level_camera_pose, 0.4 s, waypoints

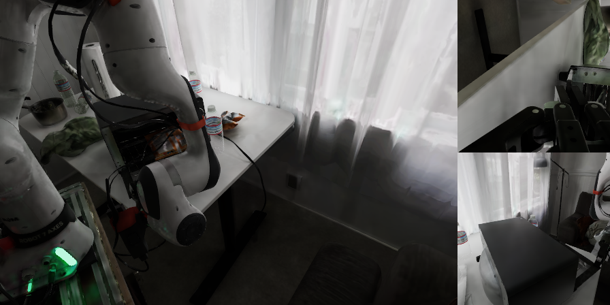R -319 569 536, -63 40 66, -27 -91 30, 8. Camera 627, -4 62 78, 100 7 0
R420642384437540566473409530008

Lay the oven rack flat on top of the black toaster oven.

R416640387436540566473408530000
